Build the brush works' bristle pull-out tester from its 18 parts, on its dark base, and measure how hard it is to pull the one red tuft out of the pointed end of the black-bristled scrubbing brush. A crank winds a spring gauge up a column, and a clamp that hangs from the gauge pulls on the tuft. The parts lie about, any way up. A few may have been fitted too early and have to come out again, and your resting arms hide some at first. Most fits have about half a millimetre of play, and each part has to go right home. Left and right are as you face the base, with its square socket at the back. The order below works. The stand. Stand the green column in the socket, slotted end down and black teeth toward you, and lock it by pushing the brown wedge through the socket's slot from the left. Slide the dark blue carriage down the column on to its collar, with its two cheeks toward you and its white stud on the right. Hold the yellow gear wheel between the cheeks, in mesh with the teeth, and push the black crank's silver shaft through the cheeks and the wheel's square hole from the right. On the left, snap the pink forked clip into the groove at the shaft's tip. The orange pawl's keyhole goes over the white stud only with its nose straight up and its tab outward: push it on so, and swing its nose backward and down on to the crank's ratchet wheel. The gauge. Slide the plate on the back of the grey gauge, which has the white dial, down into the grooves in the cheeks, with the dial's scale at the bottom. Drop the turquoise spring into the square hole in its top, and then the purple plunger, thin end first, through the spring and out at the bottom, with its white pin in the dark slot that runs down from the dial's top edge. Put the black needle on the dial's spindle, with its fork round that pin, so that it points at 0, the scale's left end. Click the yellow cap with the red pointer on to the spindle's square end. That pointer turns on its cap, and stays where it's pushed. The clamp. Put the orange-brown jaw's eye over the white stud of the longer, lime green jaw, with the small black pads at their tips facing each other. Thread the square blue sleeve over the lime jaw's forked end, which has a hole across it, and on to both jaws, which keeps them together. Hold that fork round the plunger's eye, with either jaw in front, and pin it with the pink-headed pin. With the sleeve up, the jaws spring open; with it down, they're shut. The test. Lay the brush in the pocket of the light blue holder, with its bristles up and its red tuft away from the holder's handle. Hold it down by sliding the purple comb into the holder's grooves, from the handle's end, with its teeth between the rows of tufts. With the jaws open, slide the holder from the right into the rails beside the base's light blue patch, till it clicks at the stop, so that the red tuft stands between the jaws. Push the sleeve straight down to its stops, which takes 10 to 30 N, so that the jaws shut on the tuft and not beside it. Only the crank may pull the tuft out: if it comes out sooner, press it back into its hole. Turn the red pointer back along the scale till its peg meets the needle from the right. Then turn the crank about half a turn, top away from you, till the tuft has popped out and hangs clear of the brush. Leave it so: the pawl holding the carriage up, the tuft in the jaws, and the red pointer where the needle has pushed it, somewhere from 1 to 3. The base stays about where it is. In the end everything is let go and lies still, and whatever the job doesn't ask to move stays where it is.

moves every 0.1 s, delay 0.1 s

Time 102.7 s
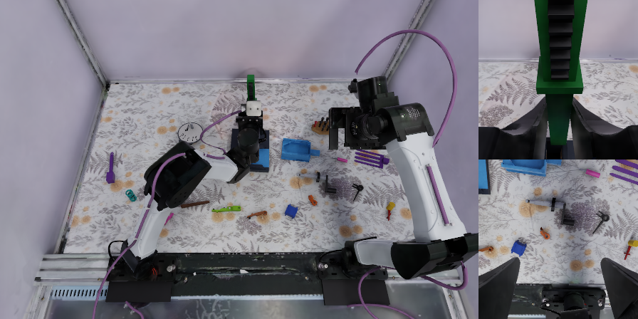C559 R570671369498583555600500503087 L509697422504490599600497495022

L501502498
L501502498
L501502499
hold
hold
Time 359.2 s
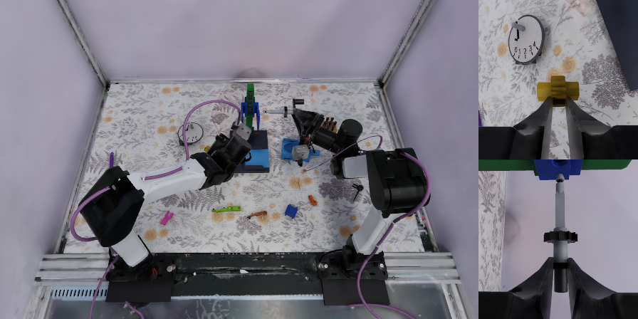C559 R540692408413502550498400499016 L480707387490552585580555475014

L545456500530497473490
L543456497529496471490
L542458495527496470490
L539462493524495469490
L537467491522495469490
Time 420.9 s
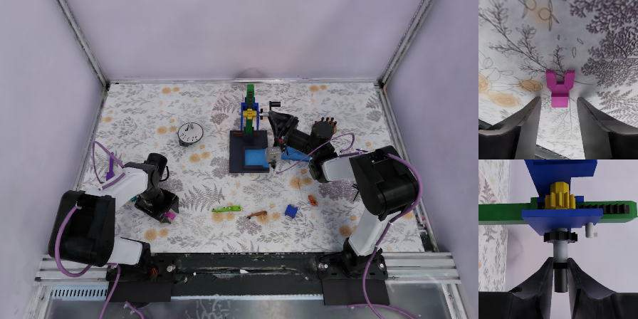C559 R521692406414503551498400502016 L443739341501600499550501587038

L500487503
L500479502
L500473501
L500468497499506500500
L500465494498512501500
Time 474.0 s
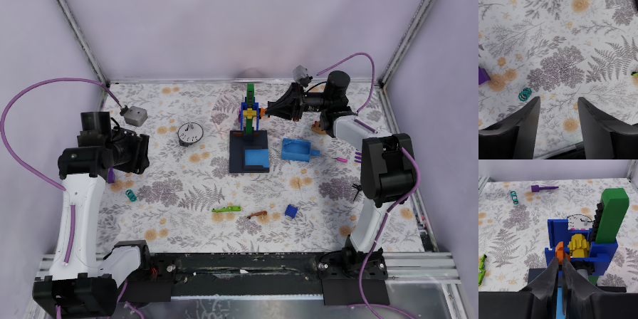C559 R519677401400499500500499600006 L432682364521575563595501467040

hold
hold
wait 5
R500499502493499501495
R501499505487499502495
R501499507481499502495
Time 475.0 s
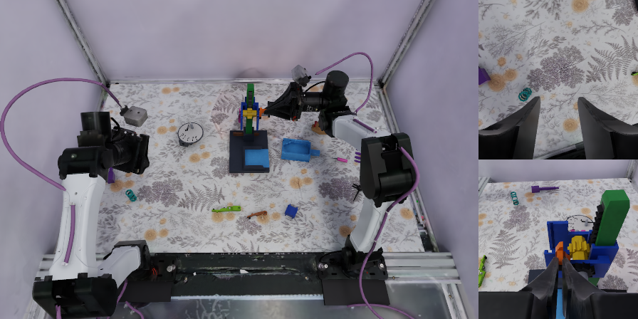C559 R518677402400498500500501600006 L432682364521575563595501467040

R502499507477500502495
R501499508476501501495
R501499509475502501495
R502500509474502501495
R502500510474502501495
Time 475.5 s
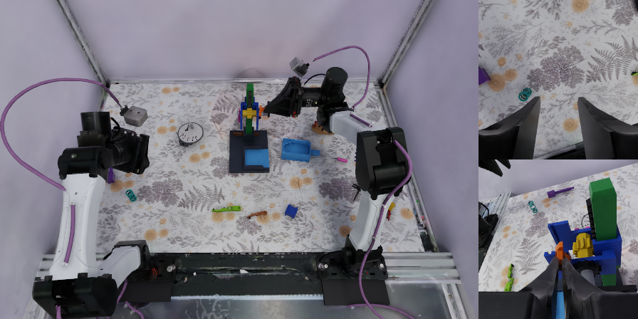C559 R518677404400497498497528596006 L432682364521575563595501467040

R502501510474502501495
R502501510474503501495
R502502511474503501495
R502502511474503501495
R502503511474503501495
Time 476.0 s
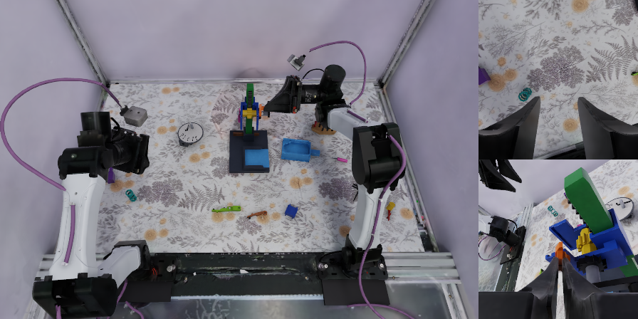C559 R518677406400497498496557582006 L432682364521575563595501467040

R502503512475504501495
R502504512475504501495
R501505512475504501495
R500500500500500500495
R500500500500500500495
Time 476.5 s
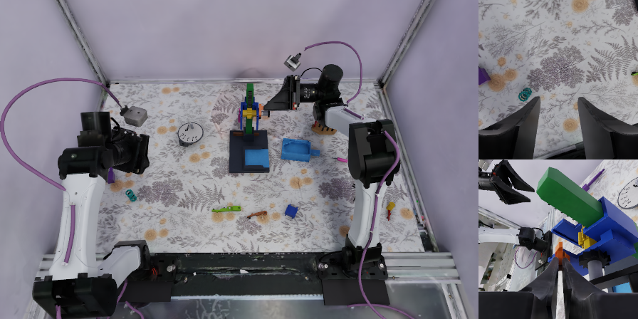C559 R518679408400497498496579561006 L432682364521575563595501467040

R501500500504501500495
hold
hold
R501500501502501500514
R501499501502501500512
R501499501502501500510
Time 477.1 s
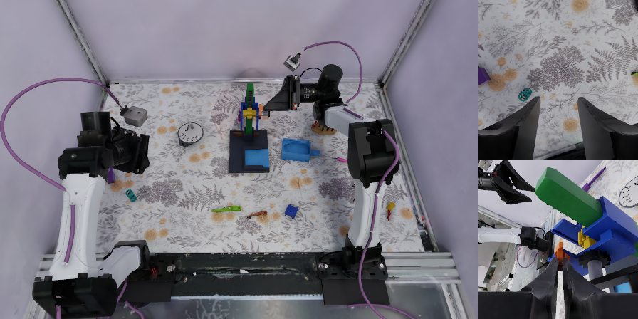C559 R518679408400497497496578562011 L432682364521575563595501467040

hold
R506499500
R510499499
R513499499
R515499498
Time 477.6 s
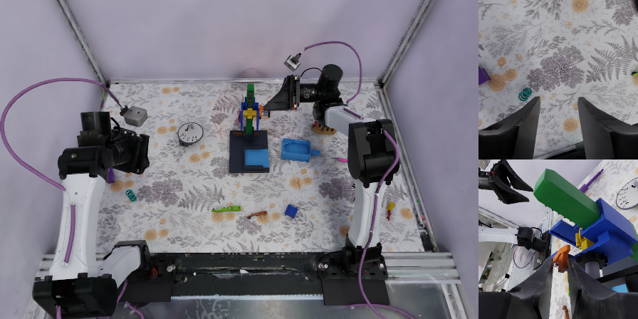C559 R518679409400497498496577563017 L432682364521575563595501467040

R516499497
R515499495
R514500493498497500500
R514501492498497500500
R513503492498497499500
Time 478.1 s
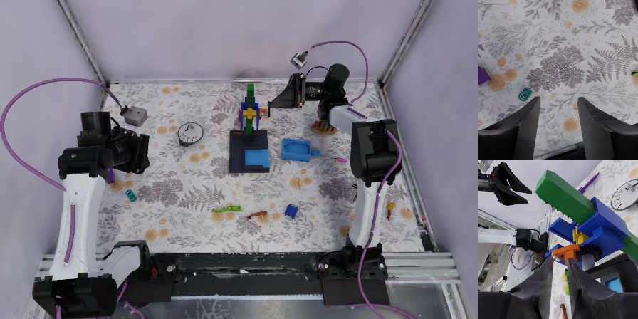C559 R522678410400496500497576565017 L432682364521575563595501467040

R510505492497497499500
R507506492497497499500
R505505492496497499500
R504505492496497499500
R504505493497497499500
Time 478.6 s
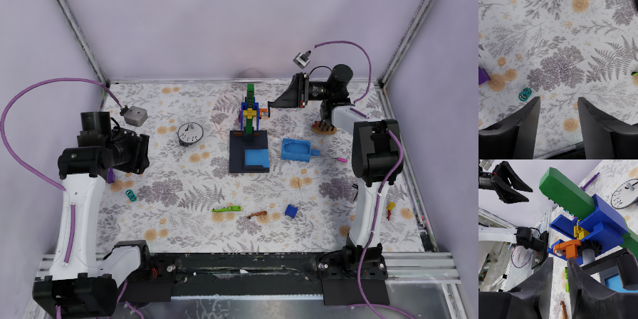C559 R524678410400496500497576565017 L432682364521575563595501467040

R504505493497497499500
R504504494497498499500
R504502496
R502500497
R501497498
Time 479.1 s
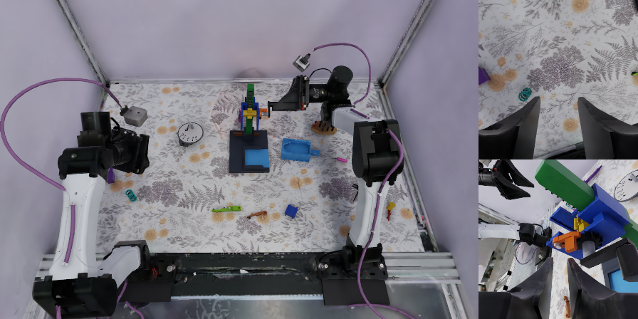C559 R525680409400497498496578562017 L432682364521575563595501467040

R500496499
R499495499
R499495499
R499496500
R499498500
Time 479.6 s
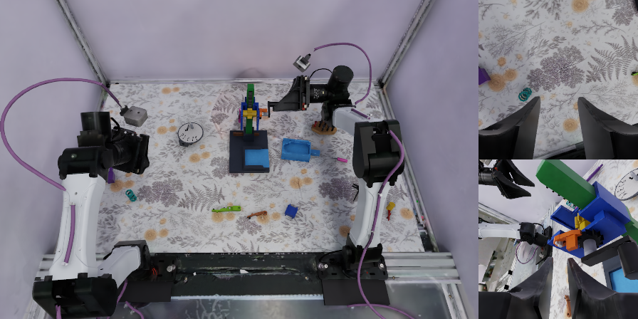C559 R525679408400497497496578562017 L432682364521575563595501467040

hold
hold
hold
R499497507501504501513 L502497502498497498491
R499493512502508502513 L503494504496494495491
R505480517508512501509 L505491509492489491493
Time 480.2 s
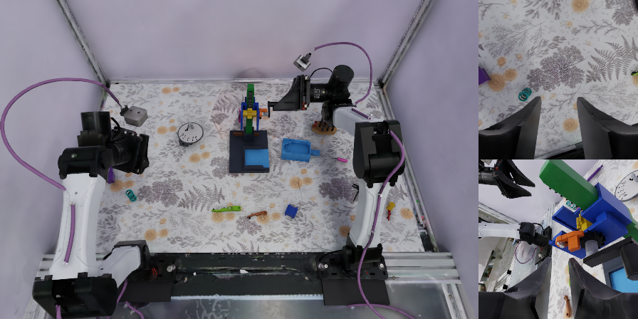C559 R525679409400497498497578563024 L432682364521576562595500468035

R510468521514516500500 L507488512490485488500
R518460517520516498500 L509489514489482486500
R523456513524515496500 L510493513488480485500
R525463507526513494500 L511495513487479484500
R524473502526511493500 L512496514487479484500
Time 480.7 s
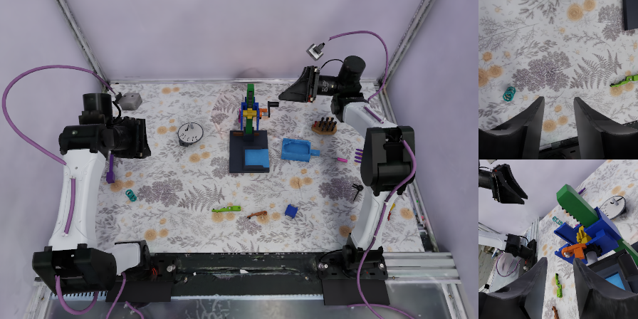C559 R530668411401497511507566575029 L433680370522580557598484485032

R523488497525509492500 L512496515487478485500
R523498494525508491500 L513497515487478485500
R524513491524507490500 L513497516487478485500
R524524489523507490500 L514498517486478486500
R523535488523506490500 L514500517486478486500
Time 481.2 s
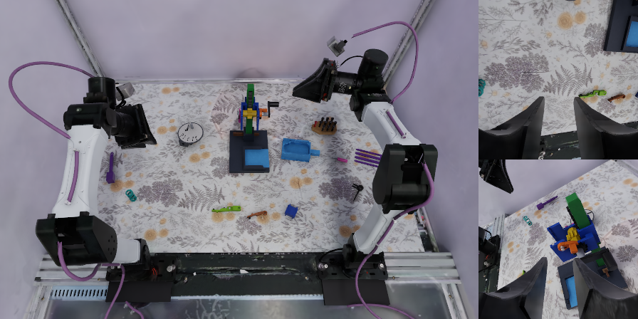C559 R538661407402501520519536591029 L435681378522584550593467514032

R522540486524505489500 L515501517486478487500
R519540487523504490500 L515502517486477487500
R517536488522503490500 L515502518486477488500
R513530492518502492500 L514503519486477488500
R510524495514501494500 L513505519486477489500
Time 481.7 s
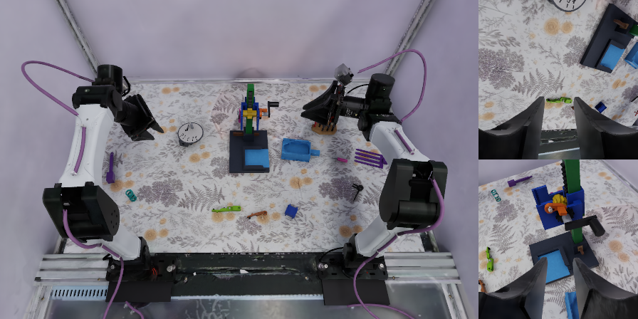C559 R546674399404505527527510596029 L439683386523587542580458543032

R506516499509501496500 L513507519486476489500
R504510501505501498500 L514508519486476490500
R503505502 L514509520486476490500
R502503502 L514510520485476491500
R502502503 L513512520485476492500
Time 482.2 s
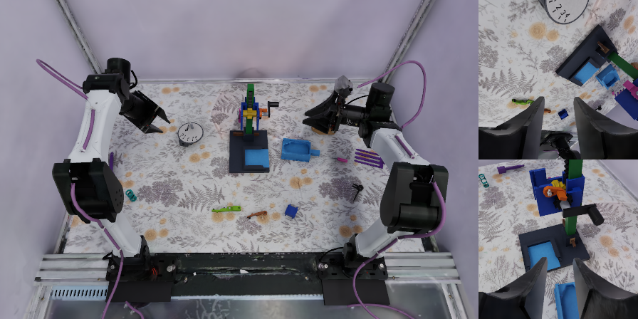C559 R547679397404507528528500596029 L441688395524590535559457568032

R502502503 L513513519485476492500
R502502503 L512515519485476493500
R502502503 L512515519485475493500
R501503502 L511517519485475494500
R500503502 L511519518484475494500
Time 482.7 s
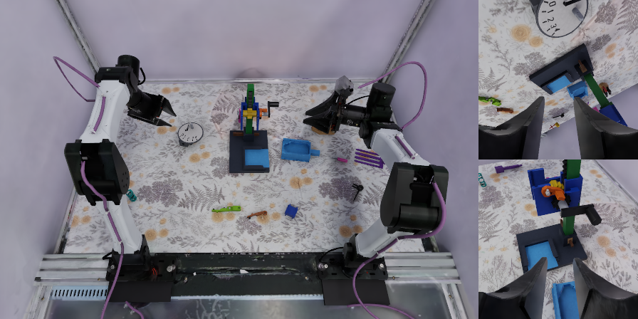C559 R547678398404506529529498596029 L444695404525593528533465587032

R500503501 L511521518484475495500
R500503501 L511522517484475495500
R500504501 L511524516484474496500
R500503501 L511525515484474496500
R500503500 L510526514484475497500
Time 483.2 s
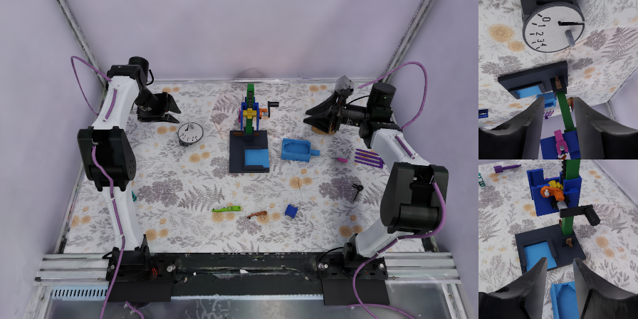C559 R548678398404506529529497596029 L447704413526595520504478598032

L509525512485477498500
L508521508487481499500
L507517504489484500500
L507513501491487500500
L507511500492489501500
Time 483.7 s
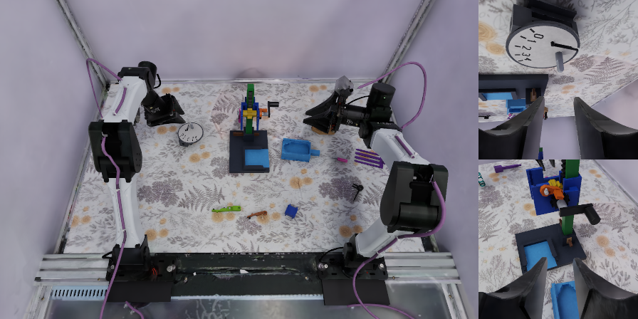C559 R548679398404506529529498596029 L449713419526595513481492598032

L506510500493491501500
L506508499494494501500
L505508499494495501500
L506508498495496501500
L506508498495496502500
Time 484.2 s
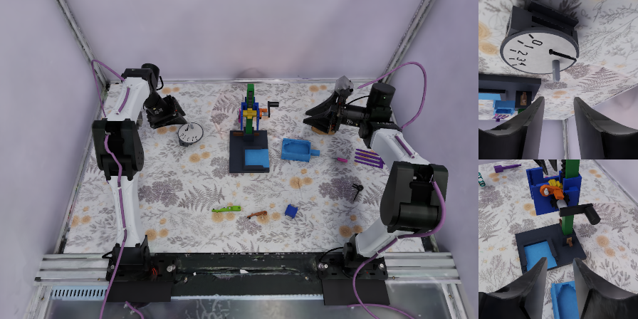C559 R548679398404506529529498596029 L450716420526596511472496596032

L506509496495496502500
L506507496495497502500
L506505496496498502500
L505504496497499502500
L504503496497499502500
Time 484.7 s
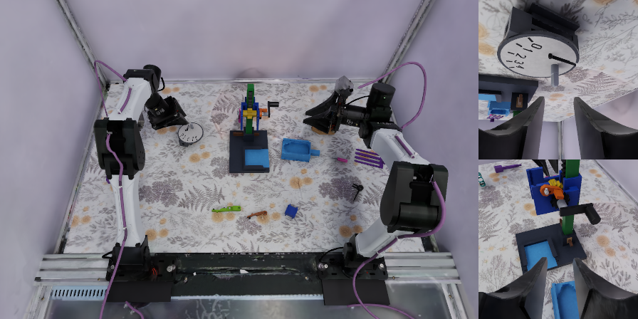C559 R548679398404506529529498596029 L450718421526596510469499595032

L504502496497499502500
L505502496497500502500
L504502496
L503501495
L500501495
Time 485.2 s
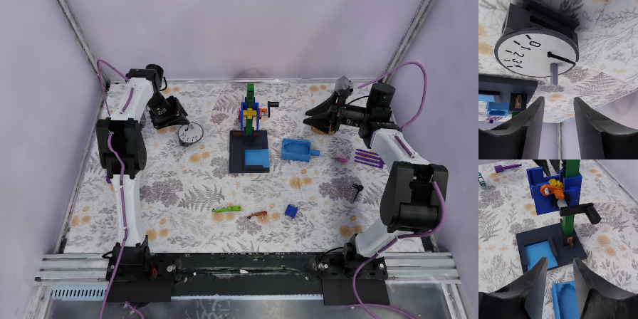C559 R548679398404507529529498596029 L451718421525596510469499595032

L498501496
L498500498
hold
hold
hold
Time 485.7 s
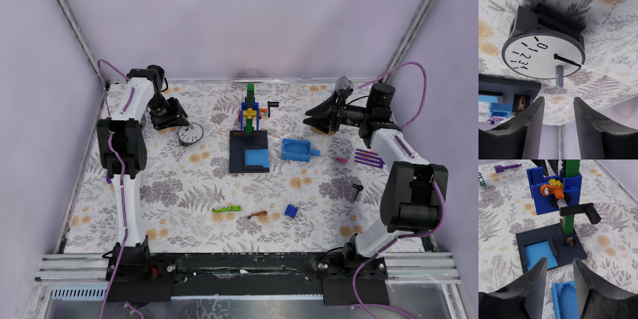C559 R548679398404507529529498596029 L451719420525597508469501595032

hold
L503508503
L505515504501502500500
L506520504
L505519503500502501500
L506519502
L506518502
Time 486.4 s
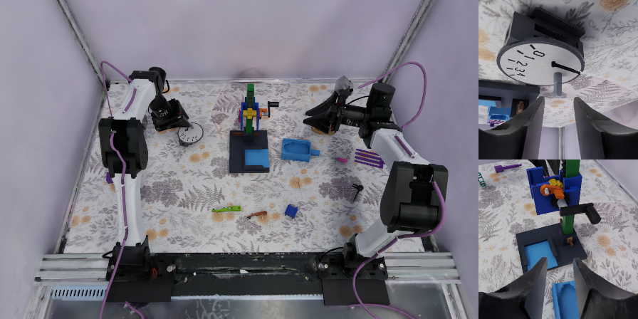C559 R548679398404507529529498596029 L452722421525597507469501595032

L505517502
L504516501
L503517500
L503517500
L504515500
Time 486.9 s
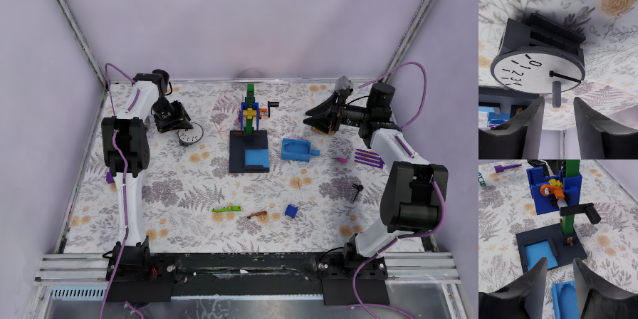C559 R548679398404507529529498596029 L453725421524597507470500595032

L504514499
L503511499
L502510499
L502508499
L502508499
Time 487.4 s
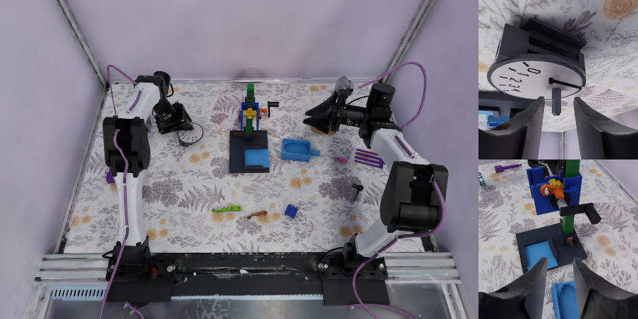C559 R548679398404507529529498596029 L454727422524597507470500596032

L502508498
L502508498
L501507498
L501504500
hold
hold
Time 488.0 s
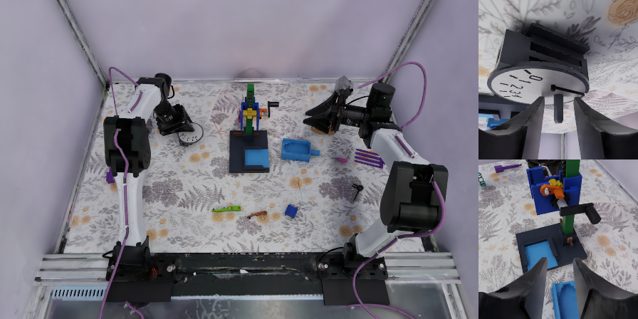C559 R548679398404507529529498596029 L454729421524597507470501596032

hold
hold
hold
L500500499500500500469
L500500499500500500469
L500500499500501500480
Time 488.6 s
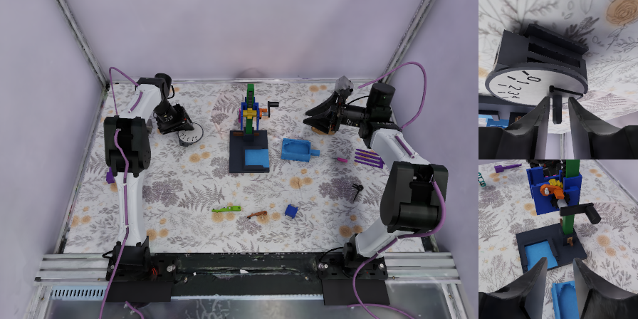C559 R548679398404507529529498596029 L454729421524597507470500596015

L500500499500500500492
L500499499500500500492
L500500499500500500492
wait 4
L500495500
L500490500
L500480500
L500470501
L504454503503501500492
L507443505505502501492
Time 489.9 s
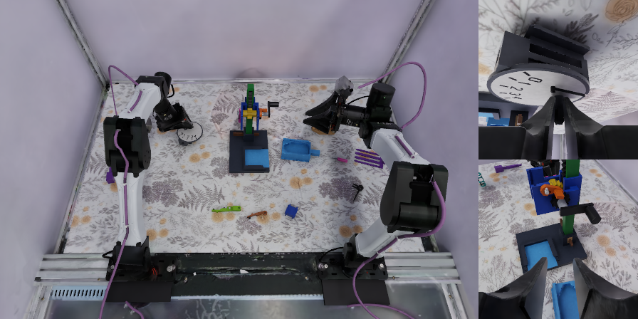C559 R548679398404507529529498596029 L454726422523597507470500596010

L514435501509504503492
L520429497512506504492
L525429493516507506492
L527418493521508507492
L517424496520505505492
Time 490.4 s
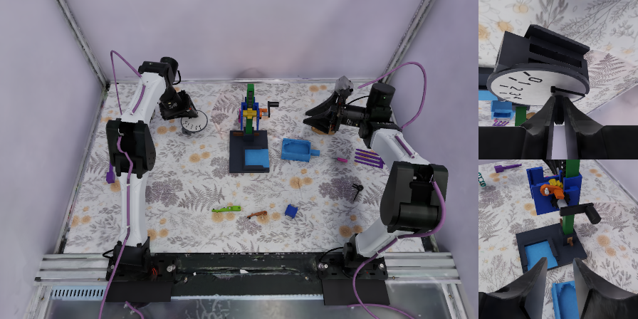C559 R548679398404507529529498596029 L461712422519597513477492597010

L516419499524505504492
L516422499526505504492
L520422499529505504492
L525420499532505504492
L531419499534506502492
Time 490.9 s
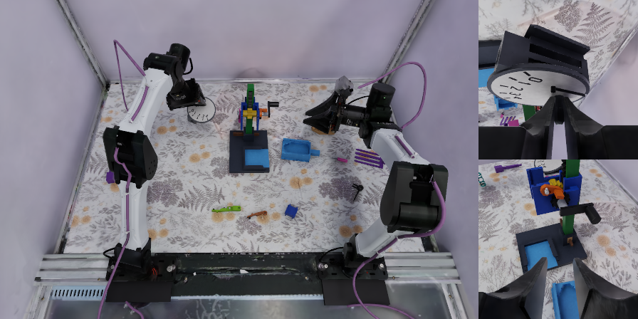C559 R548679398404507529529498596029 L470694420514594532486470594010

L530419501535505501492
L527421503535503500492
L526422503536502498491
L526421502537501496491
L527420500537500495492
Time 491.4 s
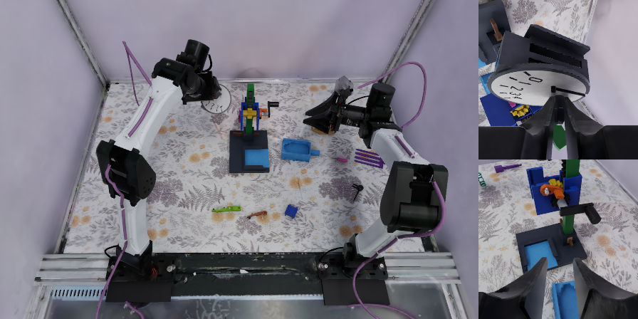C559 R548679398404507529529498596029 L483677417514582556497444583010

L517428504531499494492
L518427504532498492491
L518428501533498490491
L522427495535497489491
L518430496530498489492
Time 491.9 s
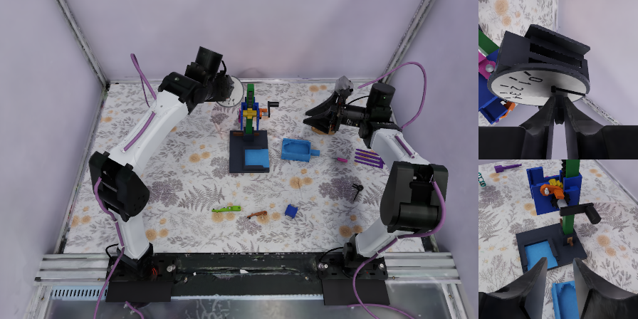C559 R548679398404507529529498596029 L493668415517566573499426567010

L519422496532498486492
L517423495533497483491
L517427489534496482491
L520429482535496479492
L515429487530496480492
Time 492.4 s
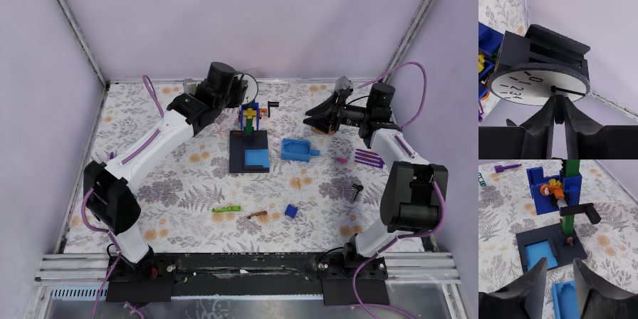C559 R548679398404507529529498596029 L503661410521546586495412548010

L512429486530496477492
L515436480530498474491
L518447470531500472491
L513459466529499471491
L502461470528497469491
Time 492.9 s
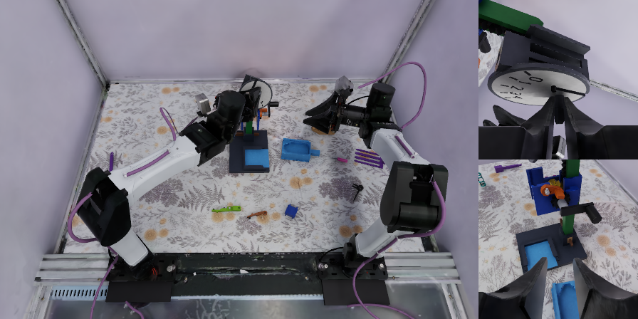C559 R548679398404507529529498596029 L512661402526524594484405528010

L493456477526495470491
L487457481523495471492
L485460483521495472492
L484469484518496474491
L487471487515497478492
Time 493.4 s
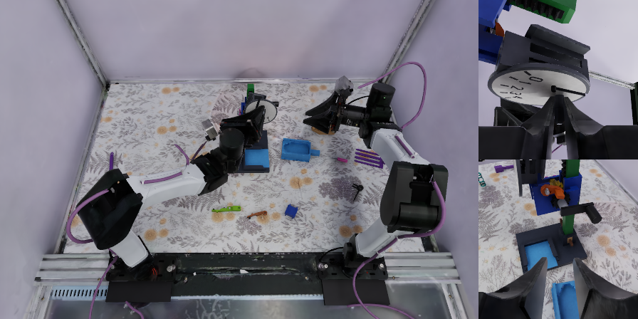C559 R548679398404507529529498596029 L514669394527505596469406513010

L489473491513498481491
L491476494511499484491
L491483495509499487491
L493486495508499488491
L495482496507500489491
